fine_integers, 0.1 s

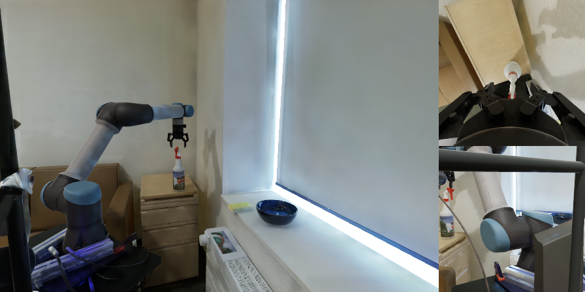R 753 130 312, 0 0 -100, 42 -91 0, 85. Camera -476 -811 530, 89 44 -14, 45 -89 1
75331,13021,31219,30651,6833,-61,8486

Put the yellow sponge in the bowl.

75410,13040,32886,30679,6846,-40,8500
